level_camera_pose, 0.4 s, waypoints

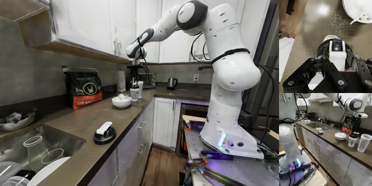R -48 110 848, 2 100 -1, -100 2 -5, 44. Camera 284, 0 23 97, 100 -1 0
R488527462502600499400502495044

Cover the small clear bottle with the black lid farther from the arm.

R487529463501600500400501494004
